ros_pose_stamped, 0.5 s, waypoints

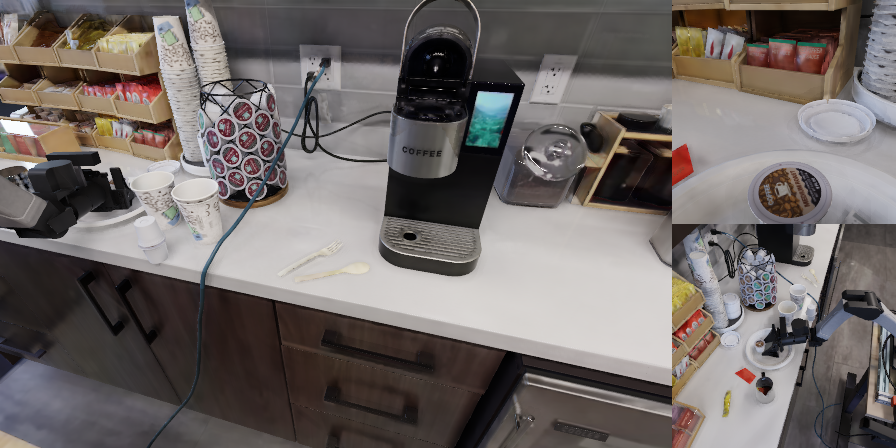R 594 179 12, 92 37 -16, 37 -93 -1, 66. Camera 70 -580 453, 77 24 -59, 30 -95 0
pose: {position: {x: 0.5945, y: 0.1787, z: 0.0125}, orientation: {x: -0.748, y: -0.142, z: -0.636, w: 0.127}}
gripper: {position: 0.0657}

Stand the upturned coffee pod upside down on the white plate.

pose: {position: {x: 0.5574, y: 0.1634, z: 0.0968}, orientation: {x: -0.742, y: -0.142, z: -0.642, w: 0.130}}
gripper: {position: 0.0655}
